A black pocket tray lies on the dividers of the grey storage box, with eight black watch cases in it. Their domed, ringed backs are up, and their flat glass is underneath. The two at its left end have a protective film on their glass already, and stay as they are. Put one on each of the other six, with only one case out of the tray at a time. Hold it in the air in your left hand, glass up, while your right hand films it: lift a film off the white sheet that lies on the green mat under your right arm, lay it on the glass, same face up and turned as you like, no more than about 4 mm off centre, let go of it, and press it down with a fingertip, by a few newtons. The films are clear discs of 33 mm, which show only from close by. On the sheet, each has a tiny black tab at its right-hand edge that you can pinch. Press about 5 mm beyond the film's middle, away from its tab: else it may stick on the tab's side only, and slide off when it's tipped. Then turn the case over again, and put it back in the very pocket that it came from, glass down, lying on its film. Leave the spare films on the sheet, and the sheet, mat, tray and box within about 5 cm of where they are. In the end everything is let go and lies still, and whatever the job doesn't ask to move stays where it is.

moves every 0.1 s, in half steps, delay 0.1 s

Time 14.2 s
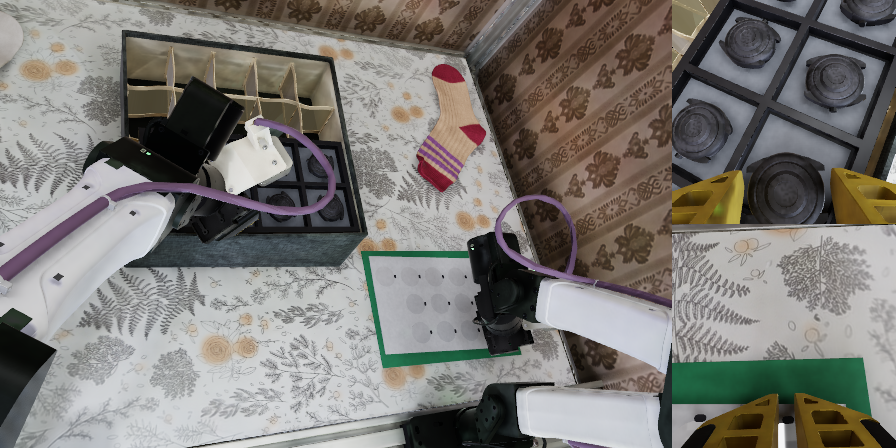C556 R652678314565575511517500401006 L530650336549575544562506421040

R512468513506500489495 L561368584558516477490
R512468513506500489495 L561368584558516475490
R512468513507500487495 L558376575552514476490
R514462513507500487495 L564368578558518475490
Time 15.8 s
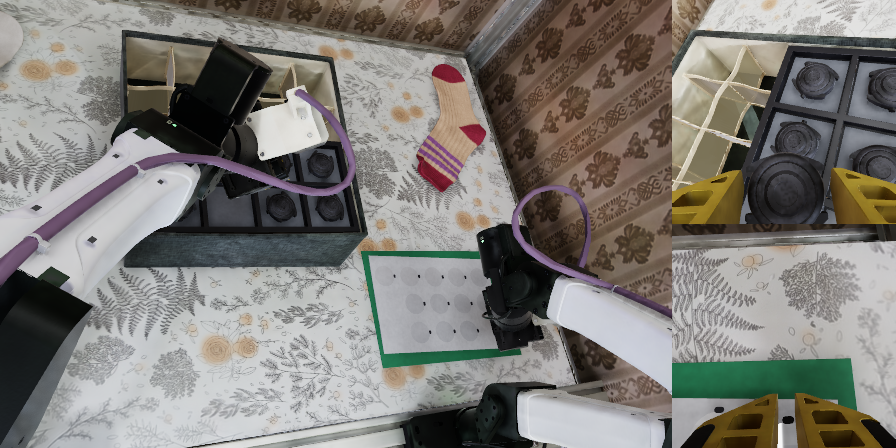C556 R651672314564576511517500401006 L538640350557562554550526417040

R511458515507496485495 L558360558554516474490
R507450514505492485495 L563350562562520474490
R508454512505492485495 L560354557558518475490
R509456516507492485495 L555358552556516475490
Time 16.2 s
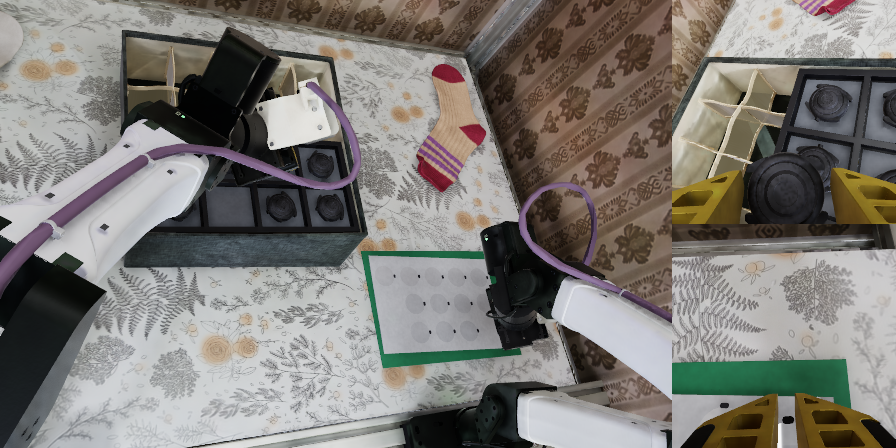C556 R651668314564576513519501402006 L542636355560556557546534418040

R512466513505496485495 L547368540548512475490
R503446515505486485495 L557352550560518475490
R503446517505486485495 L555354550558518475490
R504450519507488485495 L552358545554516476490
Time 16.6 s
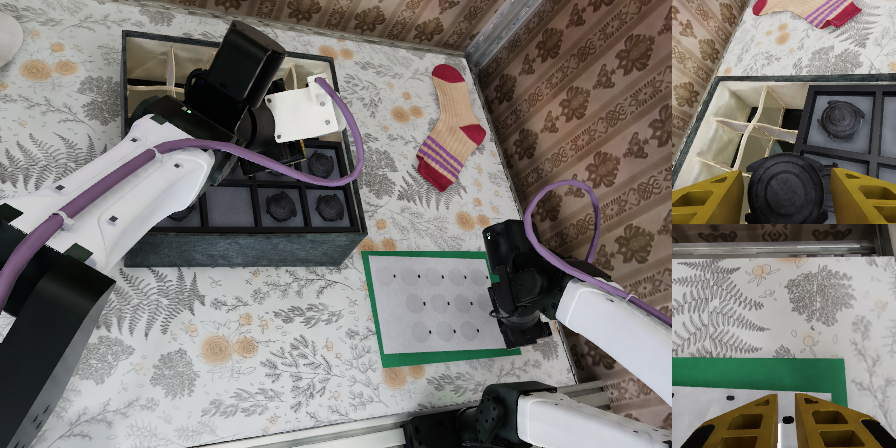C556 R650666314564576514521500402006 L544634357562553558544538419040

R510466512505494487495 L544366535548512475490
R502446513503484484495 L556350546560518475490
R501446516505486485495 L556352546558516475490
R505450517507488485495 L553356541554516476490
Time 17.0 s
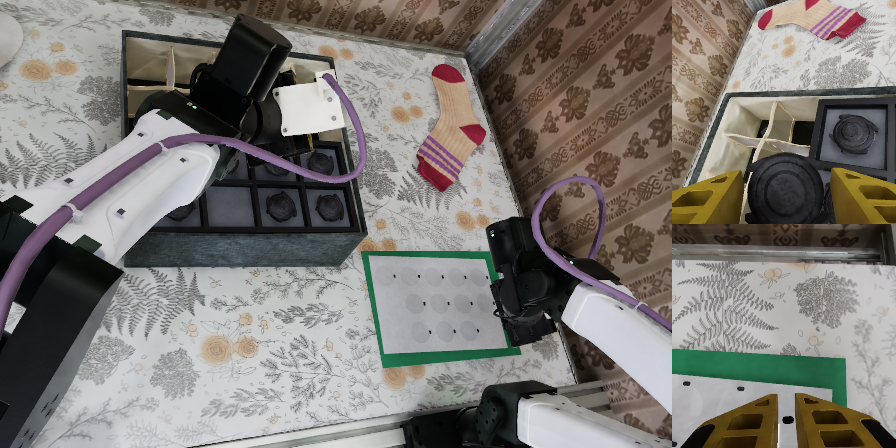C556 R648661315563576519528501404006 L546631360564548560541544420040

R512466511505494487495 L543364529548512475490
R504448513503486484495 L553348541560516475490
R503448515507486487495 L551350541558516475490
R503452517509488487495 L550356536554516476490
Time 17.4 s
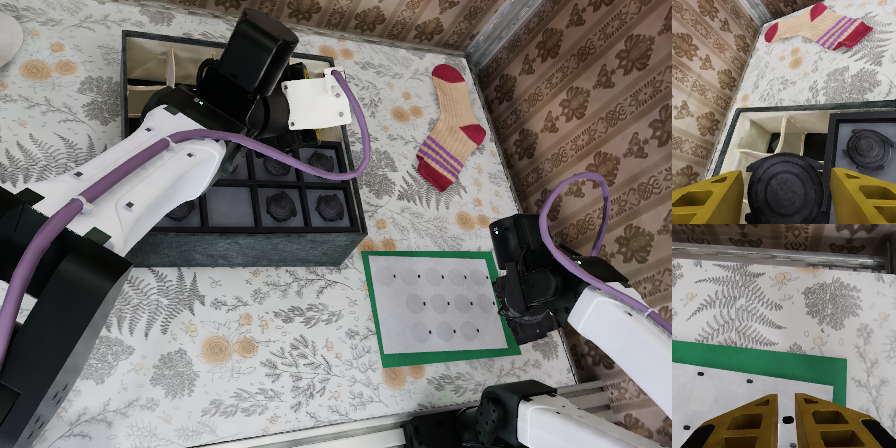C556 R647658316562576522532501405006 L549629363566545561539549422040

R510466510507494487495 L540364526547512477490
R499448514505486487495 L552346537560518477490
R501448516507486485495 L550350535558516477490
R502450519509488485495 L547354532556516475490
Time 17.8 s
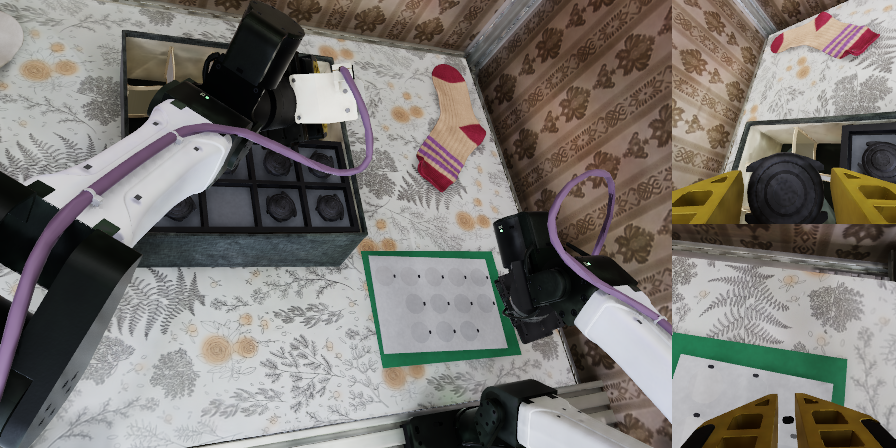C556 R645655317560576525537501407006 L551626365567541562536554424040

R499440516507484485495 L553344531564518476490
R501446515507486485495 L549348528560516475490
R503450517509490487495 L546356525556514476490
R501442515509484487495 L549344528564518476490
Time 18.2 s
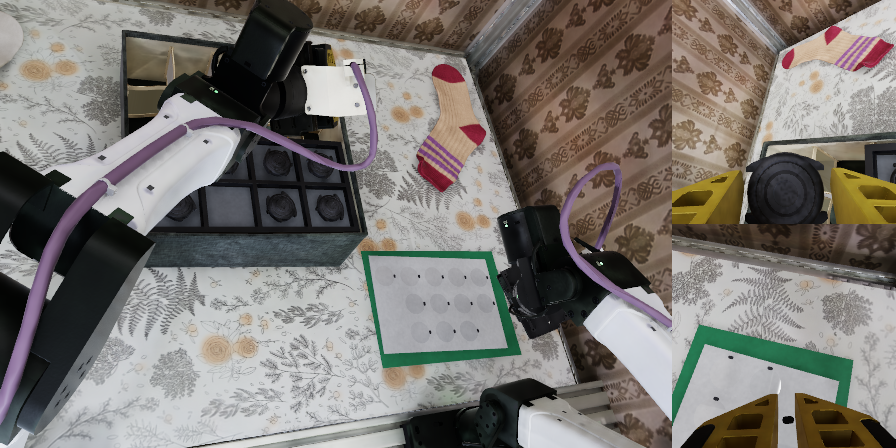C556 R644651318559576529542501409006 L553624368569536562534560427040

R502448513507486487495 L546346525562516478490
R503452515509488487495 L542350523556514476490
R497440516509484487495 L547342520564516478490
R499448514507486487495 L545346519562516478490
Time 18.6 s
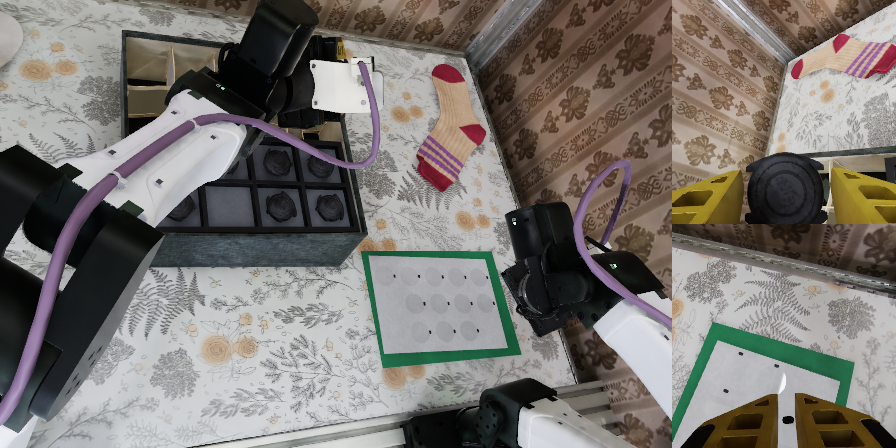C556 R643648318557576531547500412006 L555621370571532563532565431040

R501452516511490488495 L540352514558514477490
R499442516511484488495 L544344517564518476490
R501448515509486487495 L540348514560516477490
R503450517511490488495 L538354512556514476490
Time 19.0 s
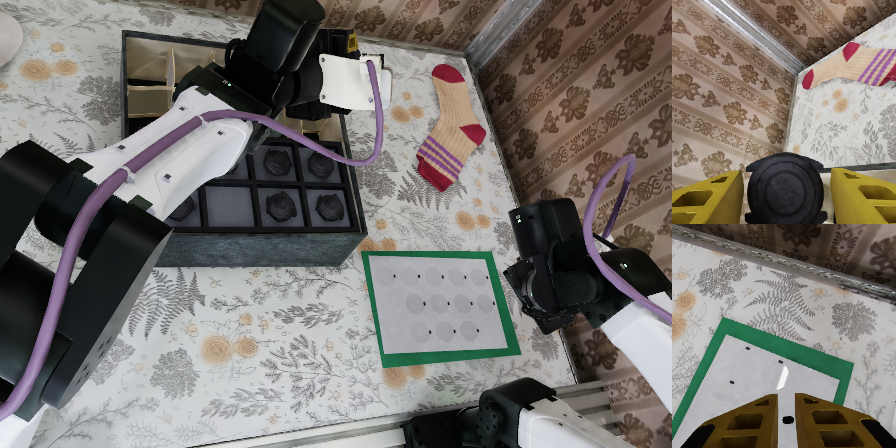C556 R641644318555576535553500415006 L558618372573526563530571437040

R496440518511484488495 L541346508564516478490
R499448514509486487495 L540348506562516478490
R501452516511490488495 L536352505556514476490
R497442516511484488495 L540346504564516478490
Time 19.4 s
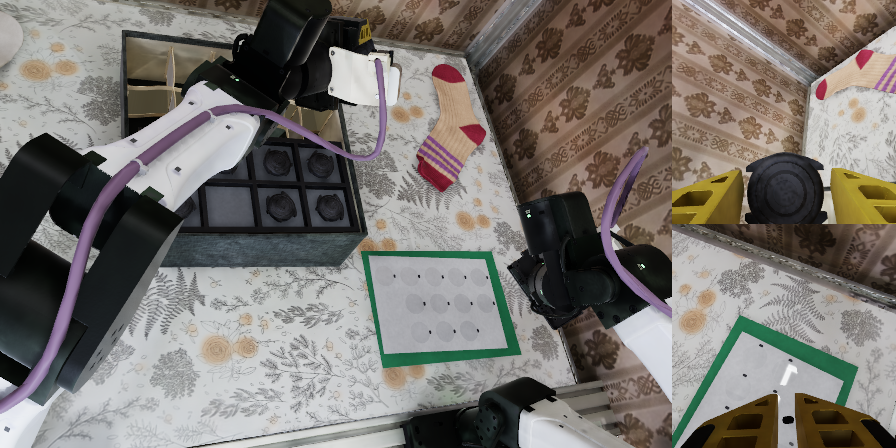C556 R639640320553576539559500419006 L560615375575520563528577442040

R499448514510486490495 L536348503562514478490
R501450516512490490495 L533352500558514477490
R497442516512486490495 L535348497566514478490
R499448516510488490495 L533352496562514478490
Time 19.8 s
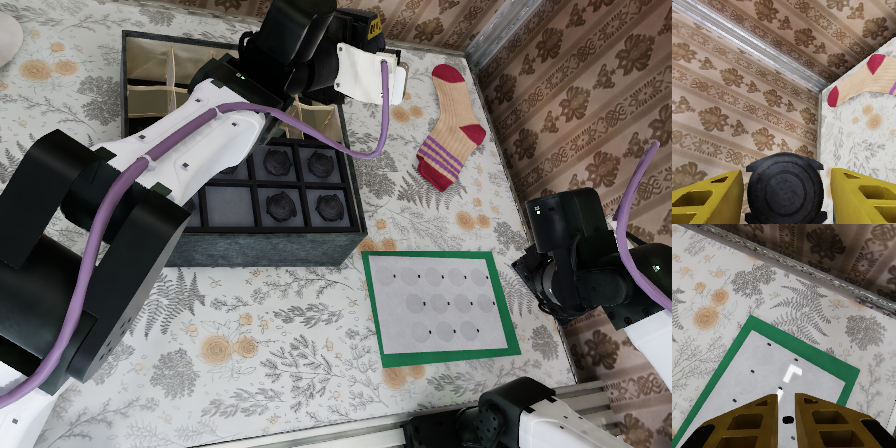C556 R637636320550576542564500423006 L563612376576515563526582448040

R501452516512490490495 L529356496556512476490
R497442516512484490495 L534348495564514478490
R499448514512486490495 L530350492562514478490
R501450516514490491495 L526354491558512477490
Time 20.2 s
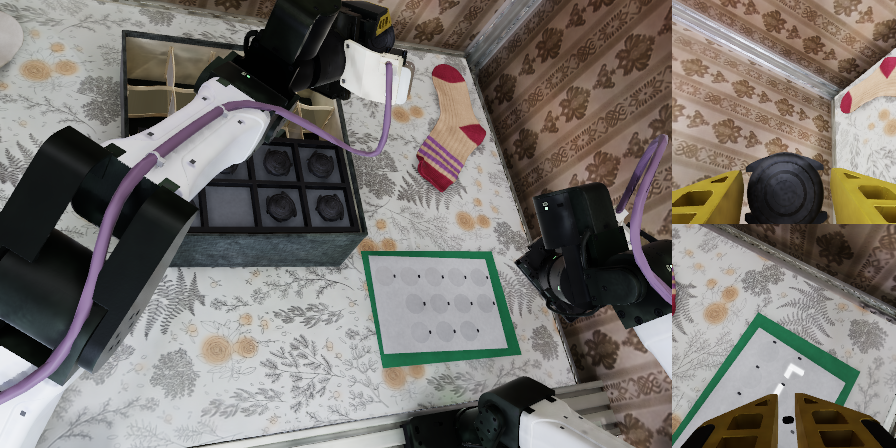C556 R635633321547576544569500427006 L565609378578510562525586456040

R495440517512486490495 L531352486564514478490
R497446516512488490495 L527356485562512478490
R487428522514480491495 L535346487572514478490
R496446518510486490495 L528356483564514478490
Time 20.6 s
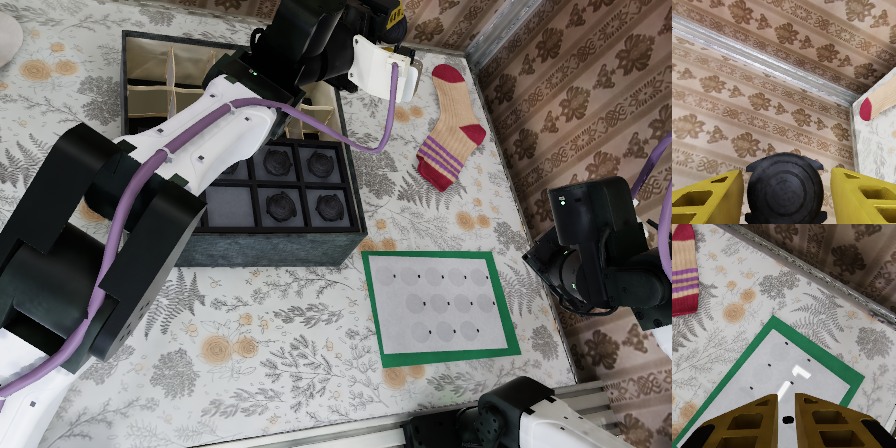C556 R633627322544576549574501432006 L567606379579503561524590464040

R499456514510490490495 L522358482557512479490
R495446517510484490495 L523354476566512478490
R497452516510486490495 L519356475562512478490
R487430522514480491495 L527350475574512478490
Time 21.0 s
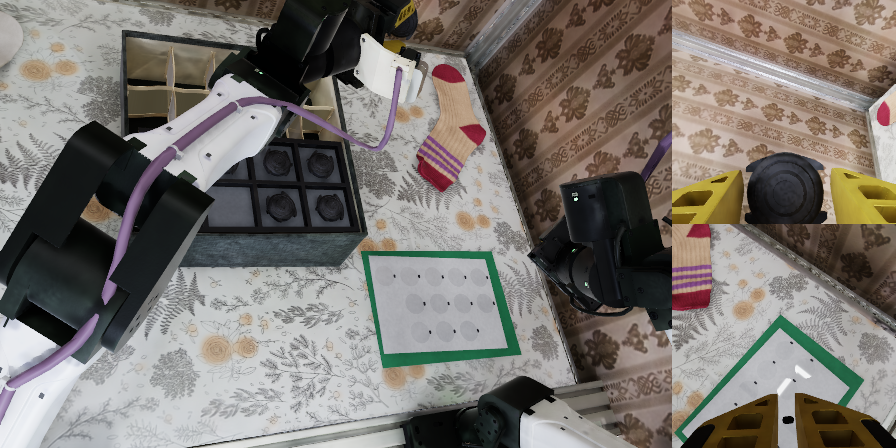C556 R631623322540576552579500438006 L570604381581497559523594473040

R481422525514474491495 L528350471580512479490
R485432522514478493495 L525354468574512478490
R483430523512476492495 L524354464578512479490
R492454519508484489495 L516360462567510479490
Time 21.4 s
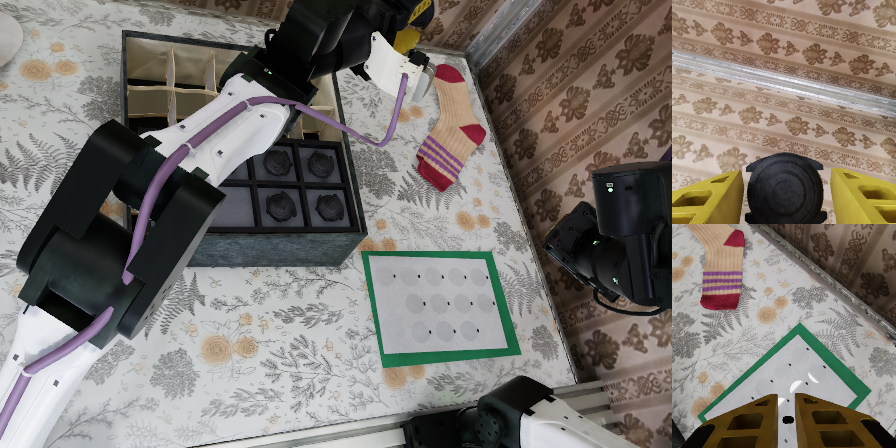C556 R628615323533574558585503448006 L573600382582488556522597488040

R483438523510480490495 L516356458576508478490
R476430526512474492495 L518360453582508480490
R467416530514468493495 L521358447590508479490
R465414530514466493495 L520364443592508478490
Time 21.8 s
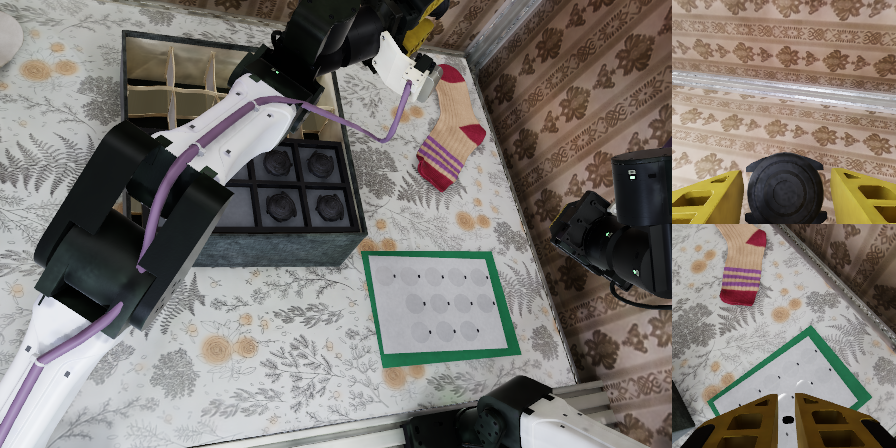C556 R624609325526575561591502458006 L576595382583478551522597506040

R464418529512464492495 L515368436594506478490
R463422531512464492495 L510370431596506476490
R461424533513464495495 L505374424596504476490
R457424532513464495495 L502378419596502476490
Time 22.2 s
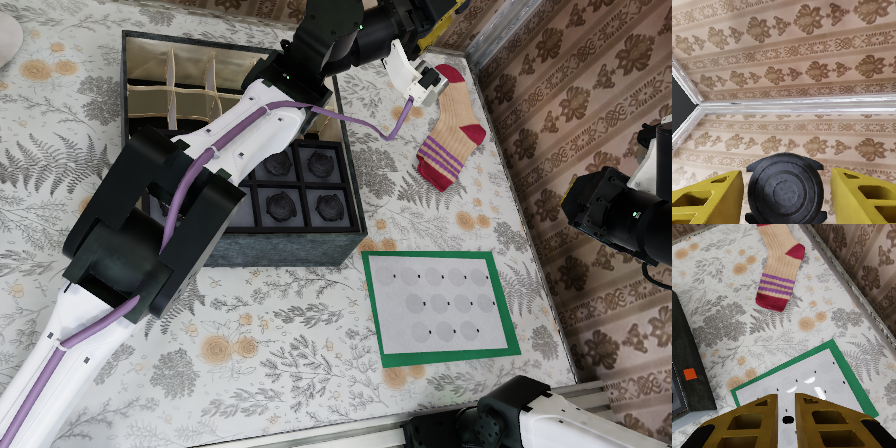C556 R618599327514574566597503476006 L580592380584465542523592531040

R454424534515464495495 L497388412595500476490
R452426535515464495495 L496392407595500474490
R450430535517462497495 L493402405595498474490
R450430537517462497495 L489410402593496474490
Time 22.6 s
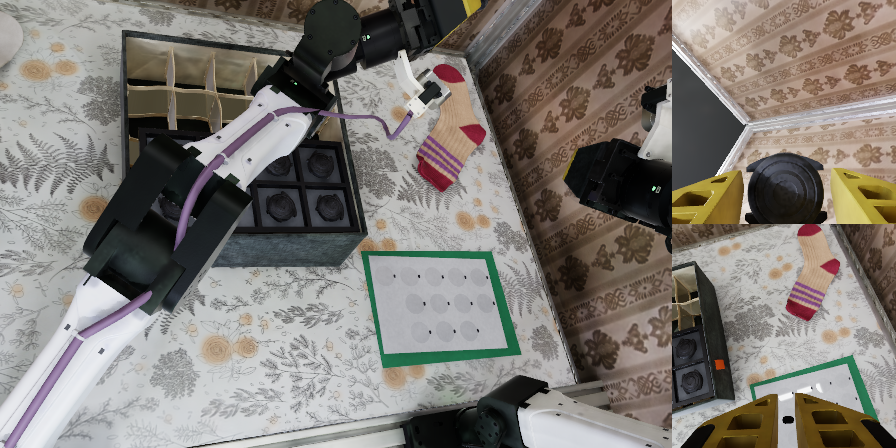C556 R611590331502574568600503494006 L583588377583453531525579556040

R447432538518462500495 L485420399591496473490
R445430540520464500495 L482424396591494473490
R440436543520464500495 L479430392591494471490
R438438545520464502495 L477438389591492471490
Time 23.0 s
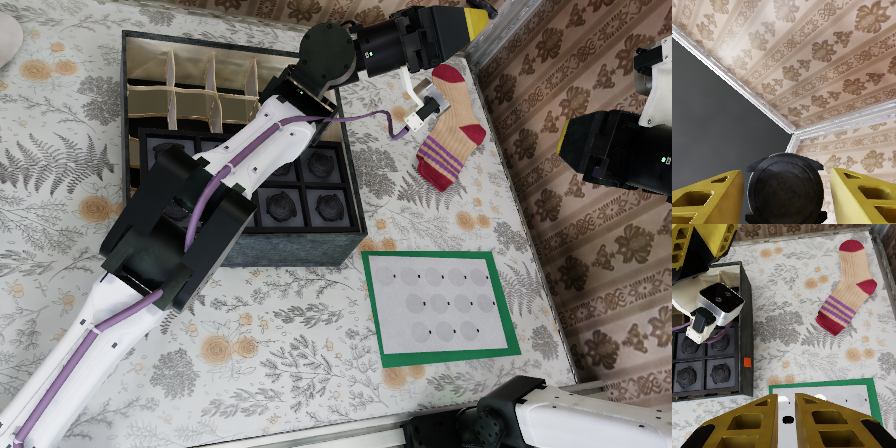C556 R602584335487573567599504514006 L584587371580443518525559576040

R440442545522468502495 L475444389587492471490
R445446542522470502495 L474448395579492471490
R451450541524476503495 L473452401571494473490
R462452535524484505495 L473448411560496475490
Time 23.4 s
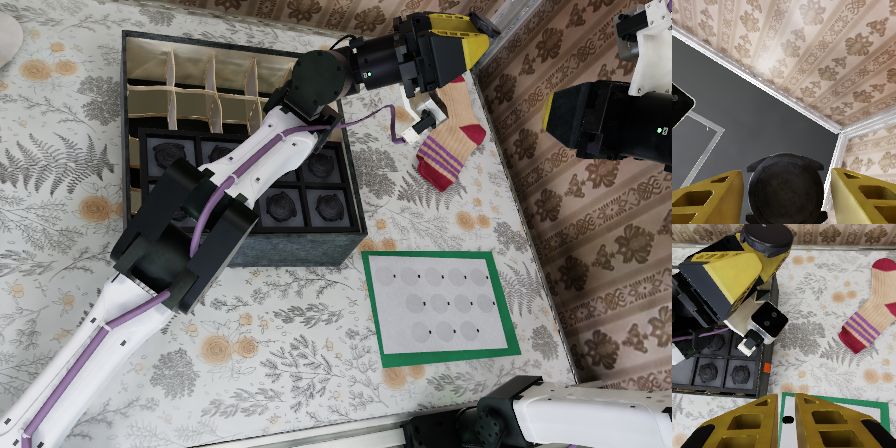C556 R594581339476573564595505530006 L584588365577437506523537590040

R466452536525486505495 L472450417556498476490
R468450536527488507495 L473452421552498476490
R469448541527490507495 L475456424547498477490
R469448543527492507495 L476462426543500478490
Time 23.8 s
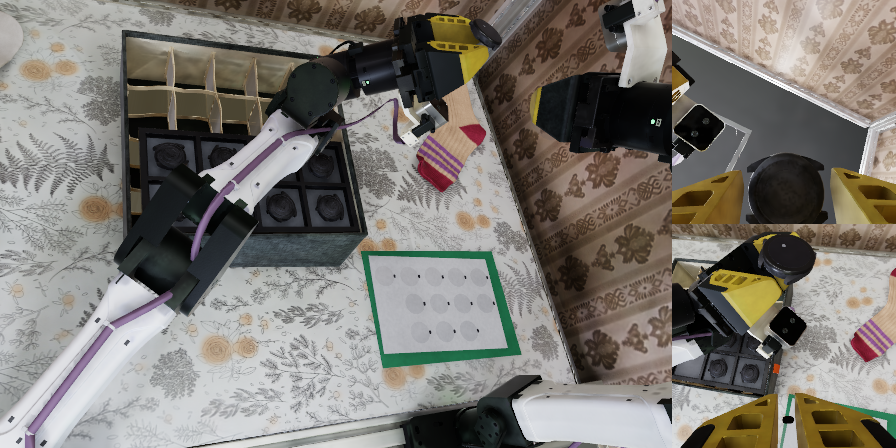C556 R591581339471573562593505538006 L584587361575434499522524595040

R473448542527494505495 L477462430540500482490
R476450540527494505495 L477466432538500481490
R474450540527494507495 L477466432538500481490
R476450538527496507495 L478468436536500481490
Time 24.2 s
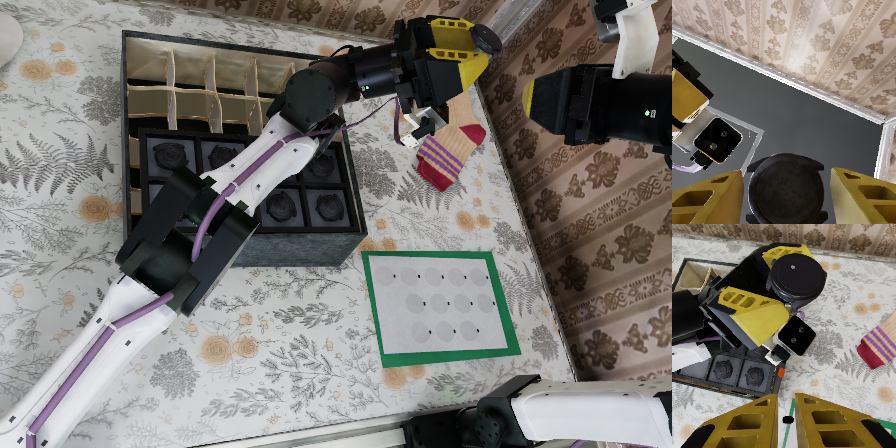C556 R588580341468573561591506541006 L583587359574433496521517596040

R478450538527498507495 L480472439534502482490
R480452537527498507495 L481472441532502482490
R483450535527498507495 L479468441532502482490
R485452534527500505495 L479460441530502482490
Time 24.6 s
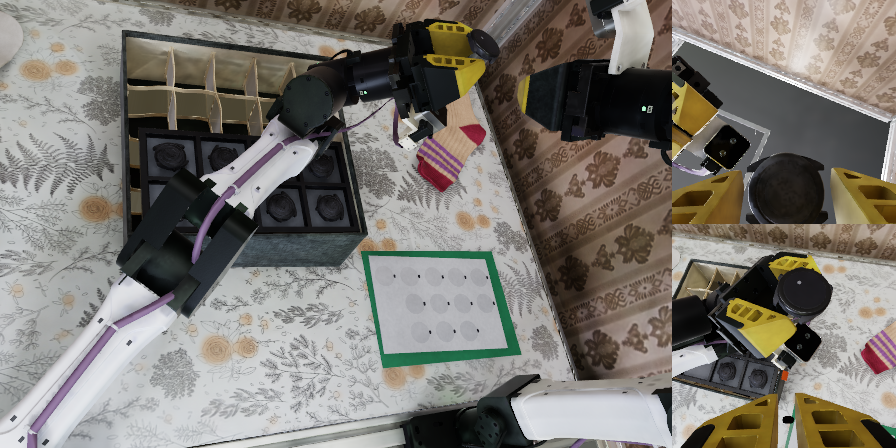C556 R587580341466572560590506543006 L583589358573432494520514597040

R487452534527500505495 L477456440530502482490
R487452534527502505495 L477456440530502484490
R487454534525502505495 L477456442530502484490
R490456531524502505495 L478460447527502485490
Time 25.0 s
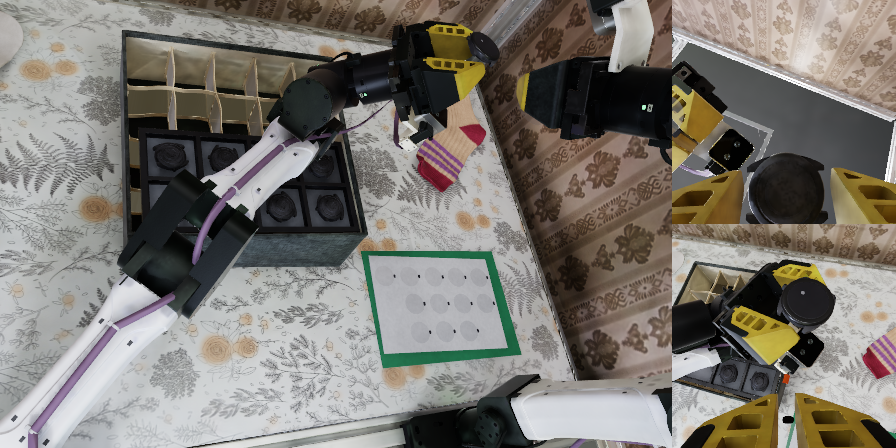C556 R586579342464571561589506545006 L583589357573432493521511597040

R495464527520504504495 L480462455523502486490
R500474522516504503495 L482468466518502489490
R499484516510504502495 L484478476512500492490
R500490510506502501495 L493496493
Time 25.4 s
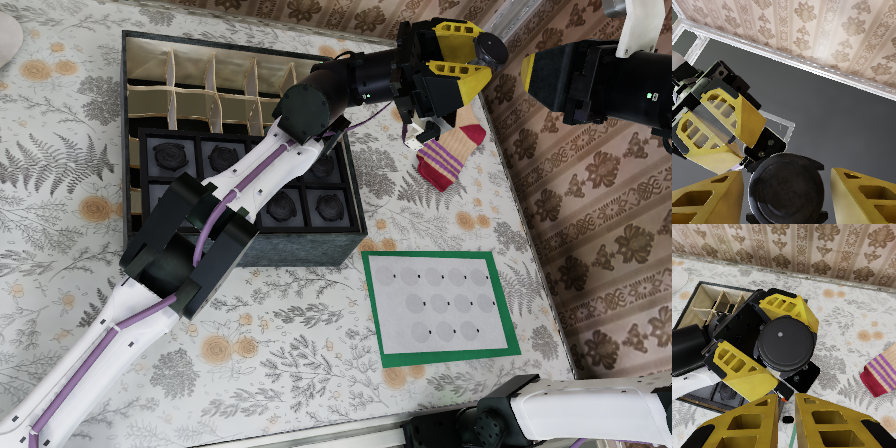C556 R585575345463565566589505545006 L581583351568429484522500598040

R501498504 L499506504
L500492502
L500492502
R500504498 L500492502
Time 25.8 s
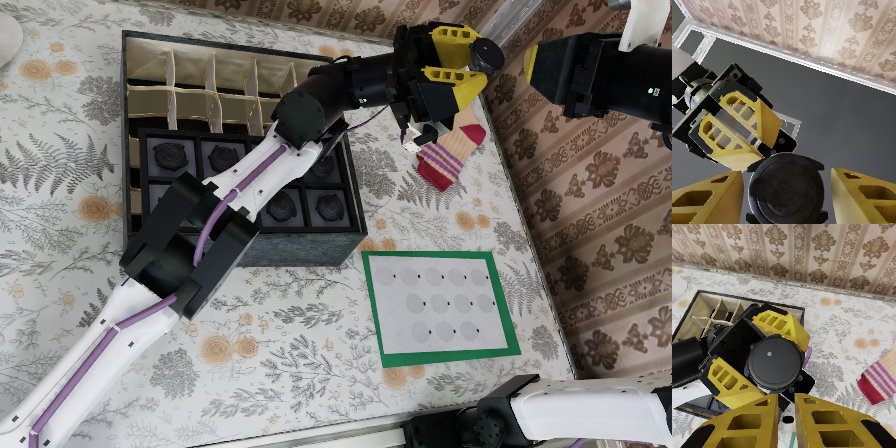C556 R585574346463563568589504545006 L581585350568429484522498598040

R500504498 L498490502
R500504498 L496484497
R500504498 L495480495
R500504498 L495482497
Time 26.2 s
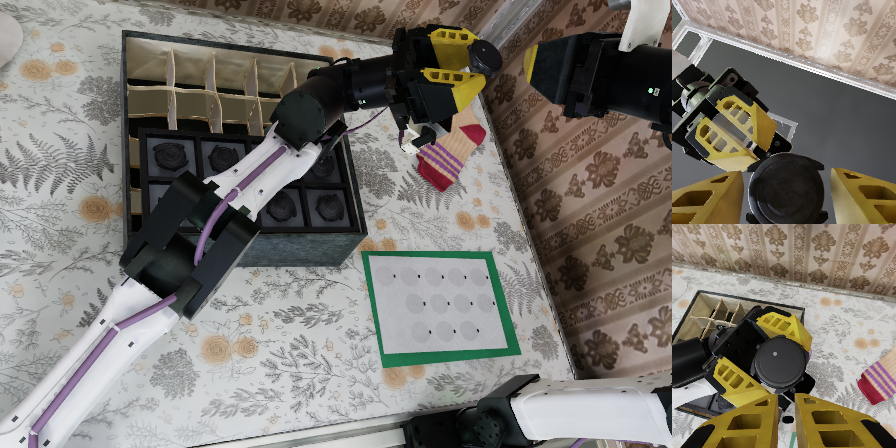C556 R585574346463563568589504545006 L581585351568429484522499598040

R500504498 L498492500
R500504498
R500504498 L501504504
R500504498 L501504504
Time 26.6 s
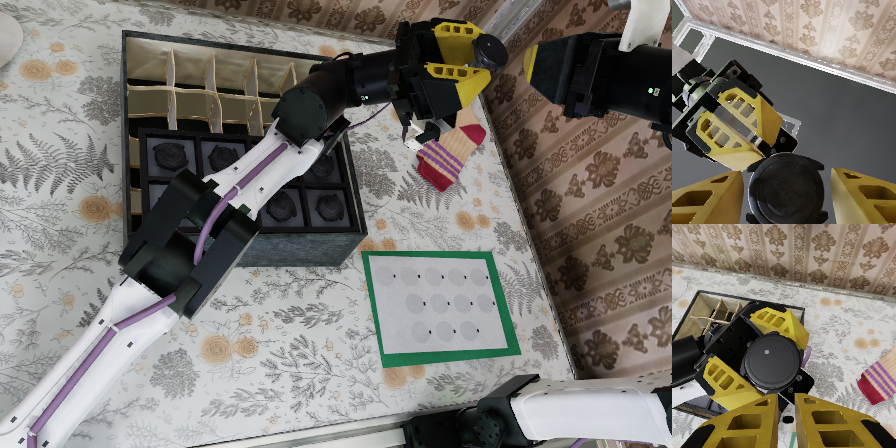C556 R584574346463563568589504545006 L581583350568429484522498598040

R500504498 L501504504
L501504504
R500504498 L501504504
R488504518502498500495 L501504504
R477502532505496503495 L501504504
R469502543507496504495 L501504504
R472500537507496504495 L501504504
R473500533507496504495 L501504504
R476500530505494503495 L501506504
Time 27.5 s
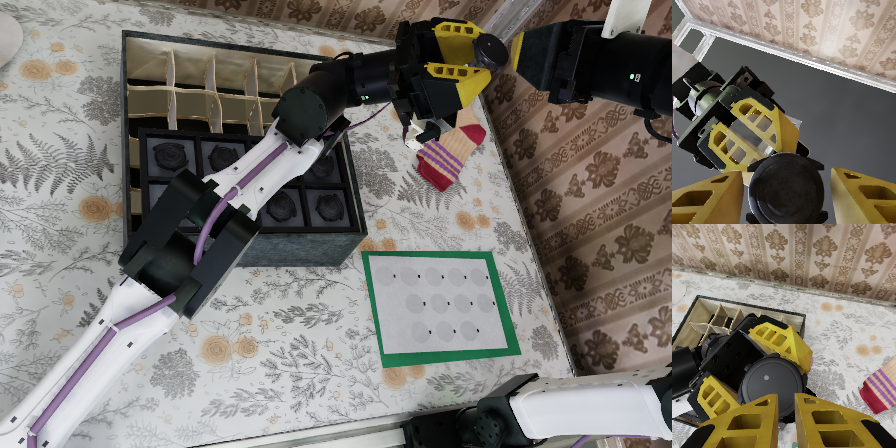C556 R582575350463562569589504545006 L580583350568428483522498598040

R474502529505494503495 L501508504
R476504528504494503495 L503510507
R477502524504496503495 L503510507
R479500522505496503495 L503510505
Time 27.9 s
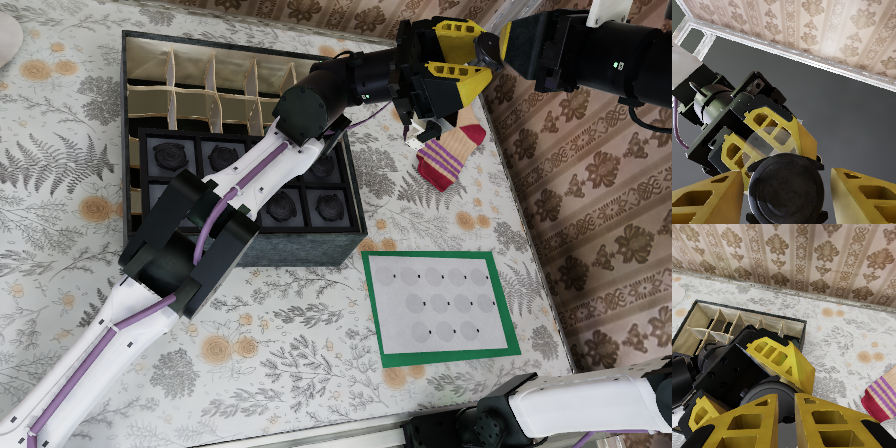C556 R580576354463562569589503545006 L580582350568428483522498598040

R479500522505494505495 L501510504
R480498520505494505495 L501510504
R480500516504494503495 L501510504
R483502513502494502495 L501510504
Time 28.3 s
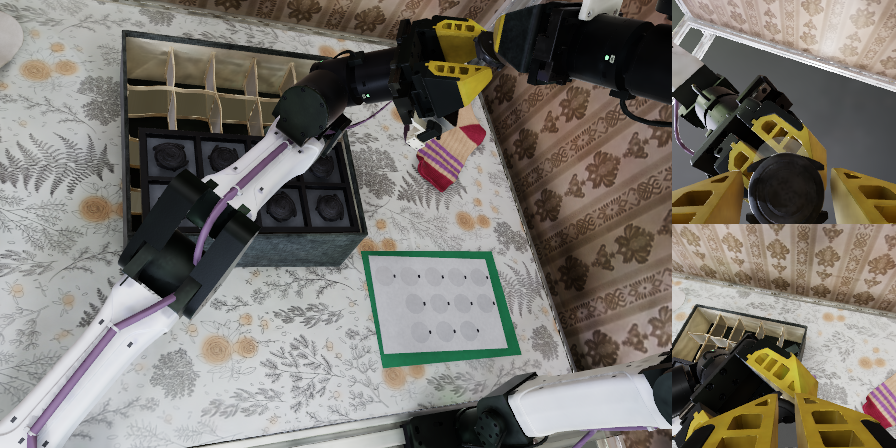C556 R578576356462561570589503546006 L580582350568428483522498598040

R486500509 L501510504
R487498505 L502508502
R487498505 L501510504
R489498506 L502508502
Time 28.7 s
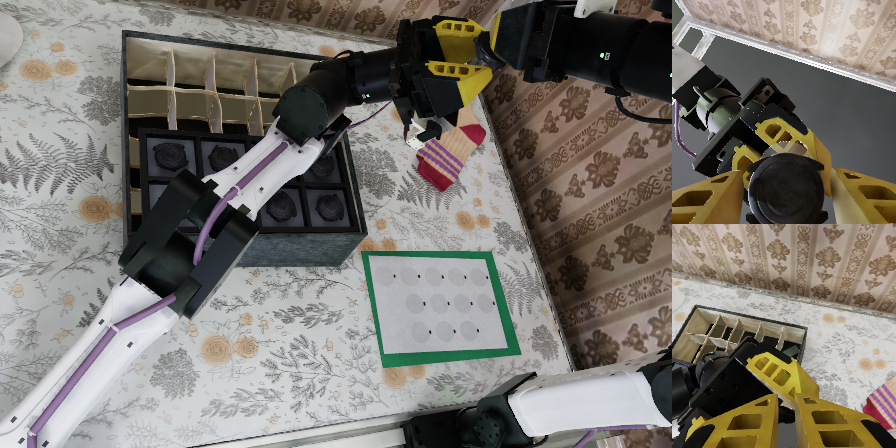C556 R578577357462561570589503546006 L581583350568428484522498598040

R489496504 L502506502
R491496502 L500506502
R496496501 L500504500
R498496502
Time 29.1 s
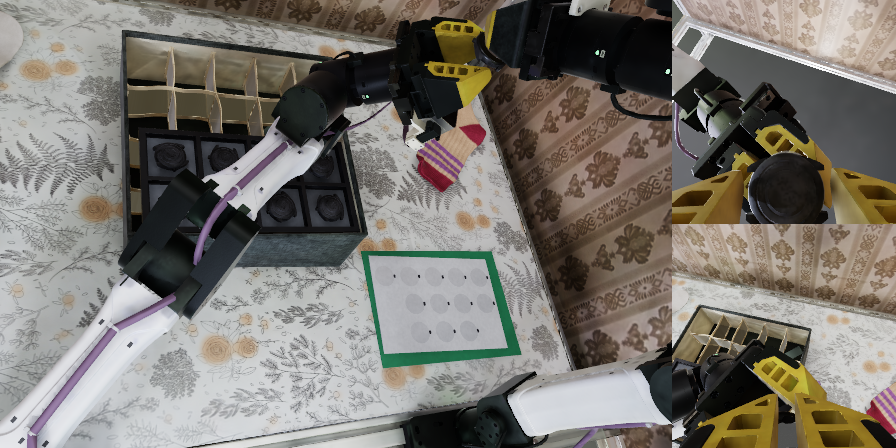C556 R577576357460560569588503548006 L581583350568428484522499598040

hold
hold
R504504501
R504506503498502500495
R504506503
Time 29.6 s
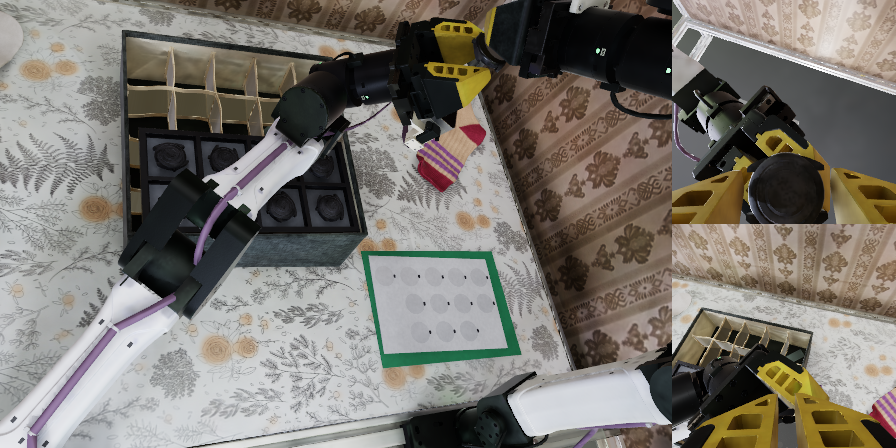C556 R576576357459560569588504548006 L581583350568429484522499598040

R502508500
R502508500498502500514
R502508500498502500511
R502508500498502500508
R502506500
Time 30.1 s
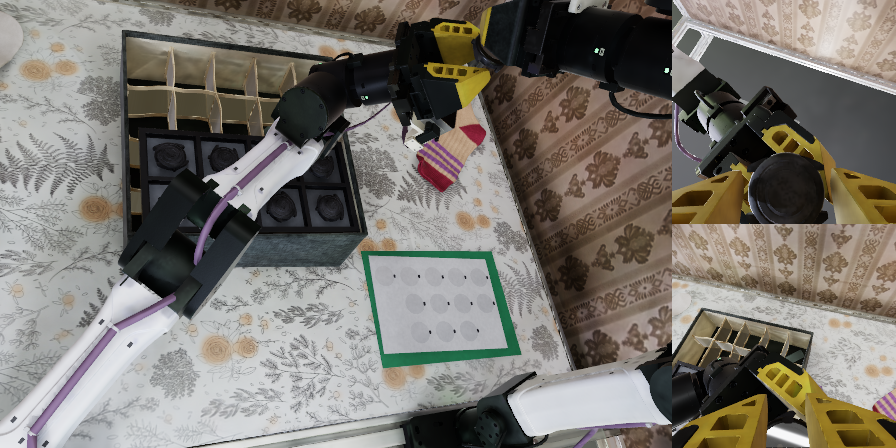C556 R576576357459560569588504548017 L581583350568428484522499598040

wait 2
R502492500502502500500
R502482500504502503500
R504476499505502503500
R506470499507502504500
R510470490507502504521
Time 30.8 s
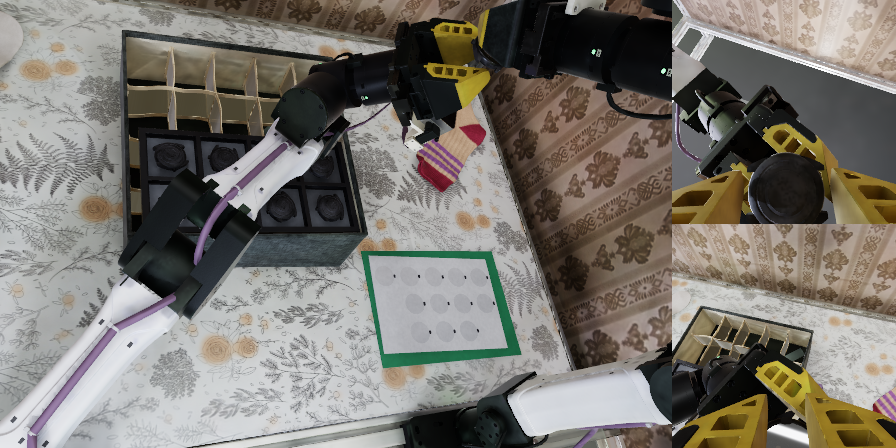C556 R576577357460560569588504548017 L581583350568428484522499598040

R514472482507502504521
R517472477507502504511
R520474473507502504500
R520480471505502503500
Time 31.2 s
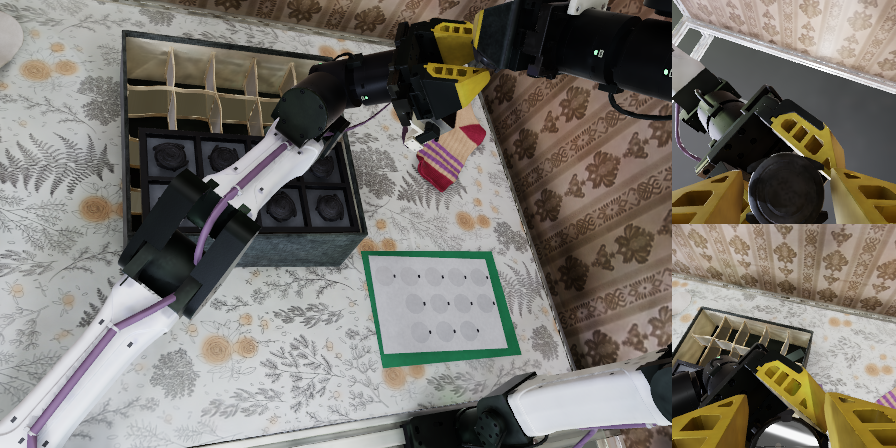C556 R577576357459560569588504548037 L581583350568428484522499598040

R517488475
R516494479502502500500
R514498480
R513492484
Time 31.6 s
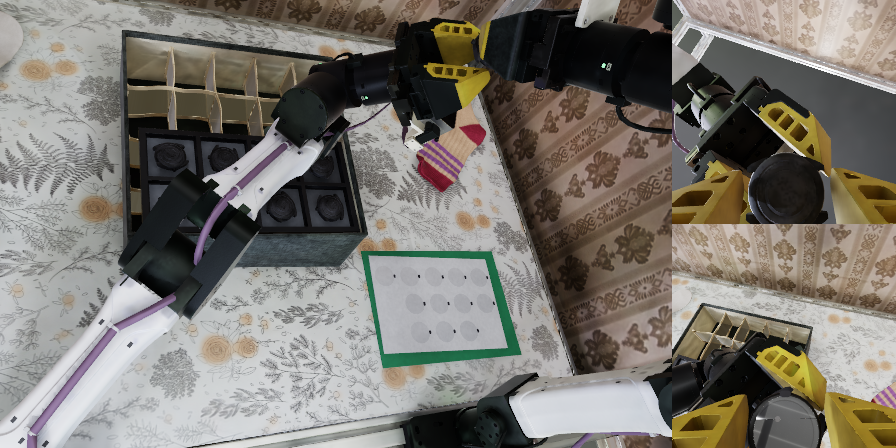C556 R578577354460560569588504548037 L581583350568428484522499598040

R511488484
R511482486
R511482488
R511482488
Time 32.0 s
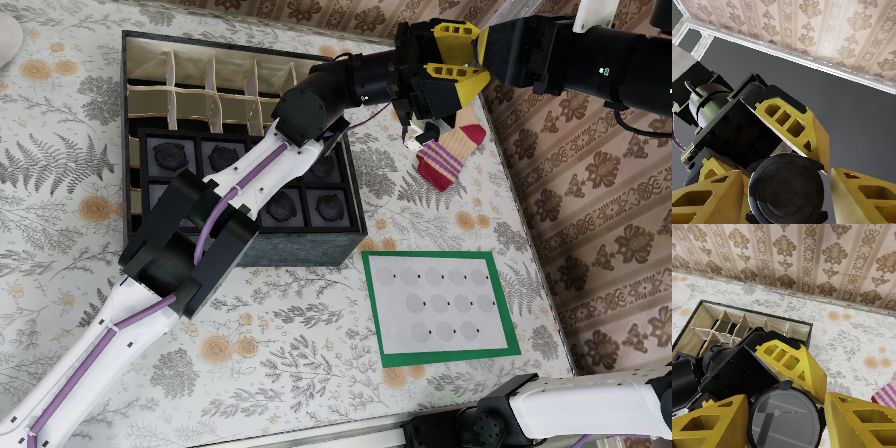C556 R578578354460560569588504548037 L581583350568428484522499598040

R511482488
R508484489
R505490493
hold
R502504502
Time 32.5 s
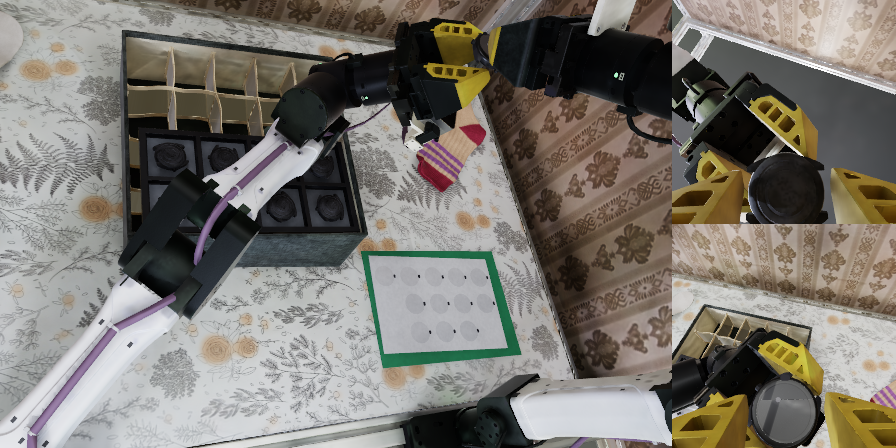C556 R579575352459558570588504548037 L581583350568428484522499598040

R502504502
R502504502
R500504502
R502504502
R500504502
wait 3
R500506498496500497463
R501512494496498497463
R502512492495498497486
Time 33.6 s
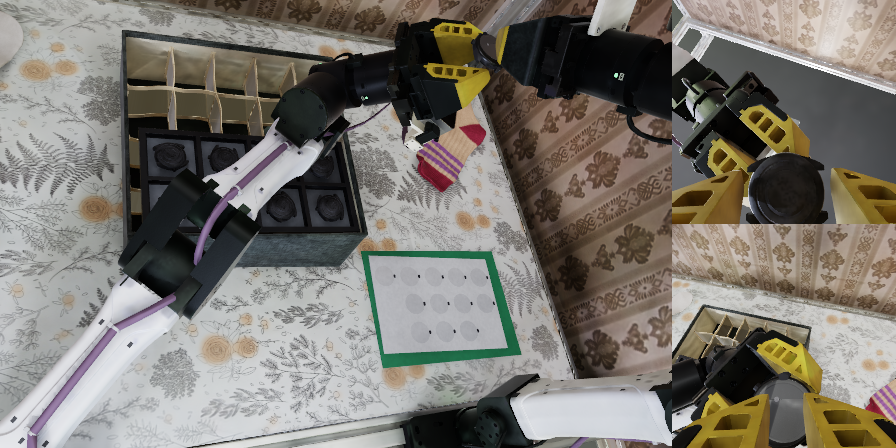C556 R580575352459558570588504548007 L581583350568428484522499598040

R502516492495498497500
R500512492
R502514492495498497500
R502510492
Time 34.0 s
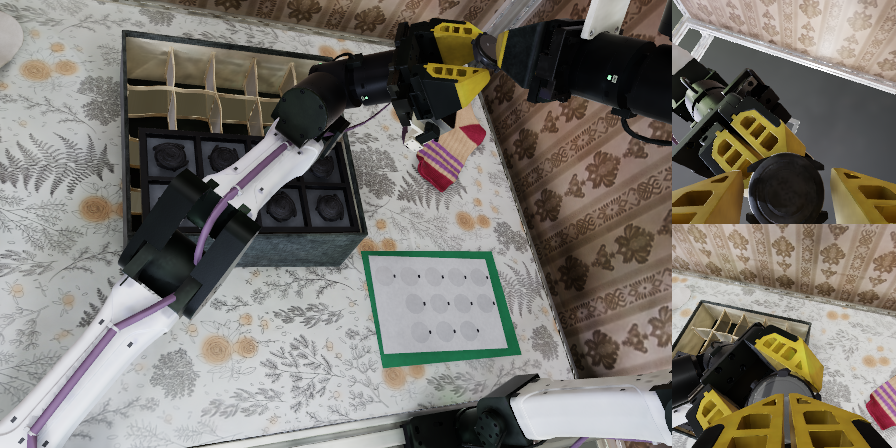C556 R579578352460560569588504548000 L581584350568428484522499598040

R502510492
R502514492495498497500
R502516492493498496500
R502520492493498496500
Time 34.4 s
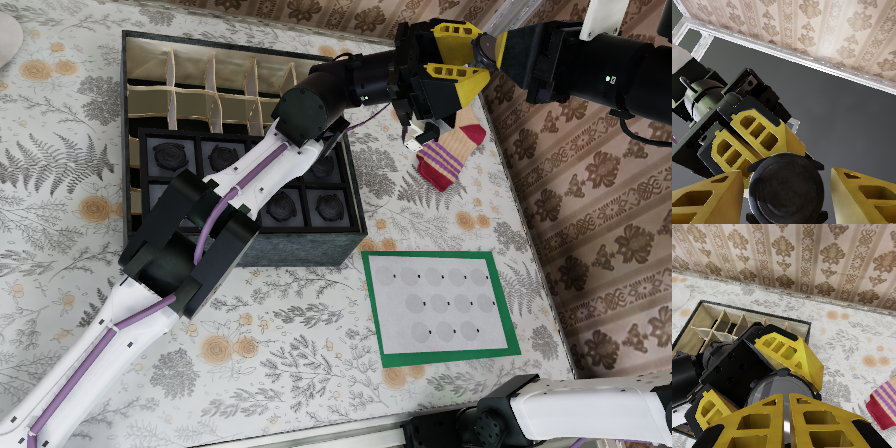C556 R580578352460560570588503548000 L581584350568428484522499598040

R502522490491498496500
R500526490491498496500
R500528490491498494500
R500530490489498494500
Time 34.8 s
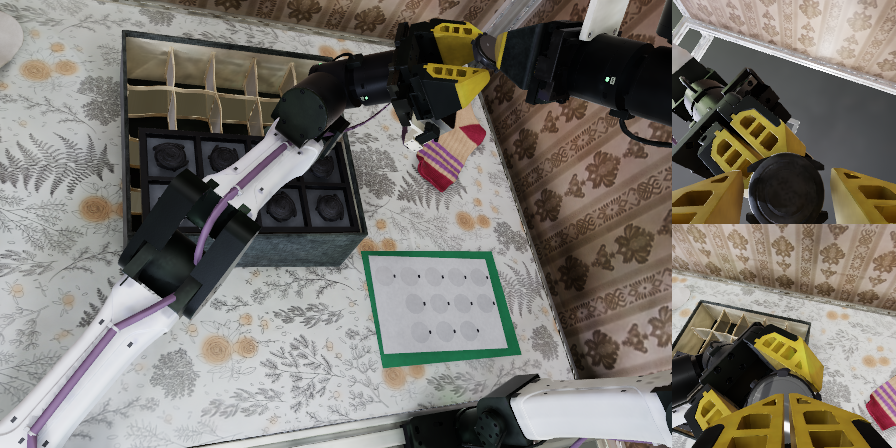C556 R580578352460560570588503547000 L581584350568429484522499598040

R502532490487498493500
R502534490487498493500
R502538490487498493500
R502540490485498493500
R500500500500500500500
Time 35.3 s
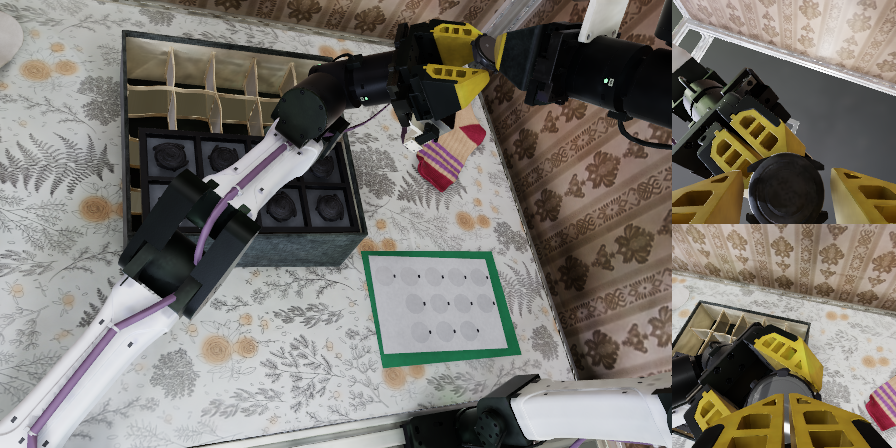C556 R580578352460559570588503547000 L581584350568429484522499598040

L498496500
L498496500
L498496500
R500488498 L500496500
R502474498 L500496500
R507458493 L499492506496502499490
R513452486498502500500 L502490511491504502490
